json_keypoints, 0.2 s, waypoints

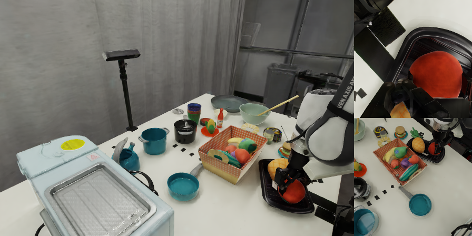R 367 -83 49, -2 0 -100, 63 78 -1, 68. Camera 355 531 563, 57 -69 -46, -77 -64 1
{"arm": {"points": [369.4, -83.4, 168.8, 339.2, -117.6, 49.3, 394.9, -48.9, 48.3]}}

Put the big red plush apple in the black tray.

{"arm": {"points": [380.8, -84.9, 165.2, 365.6, -103.2, 45.1, 395.8, -65.9, 45.2]}}
